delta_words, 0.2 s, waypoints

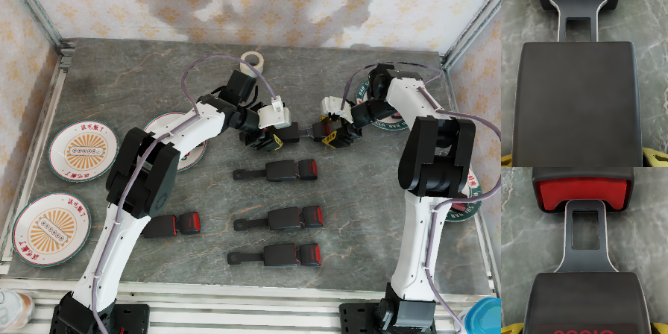R 219 822 461, -71 71 -3, -3 2 100, 53. L 91 826 454, 76 65 4, 6 0 -100, 48. Camera 839, 2 92 40, 100 -2 0

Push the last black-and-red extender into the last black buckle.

R left 37 up 7 near 6 ccw 2 tipleft 4 close 41 L left 5 down 26 near 9 tipnear 3 ccw 1 tipleft 3 close 43
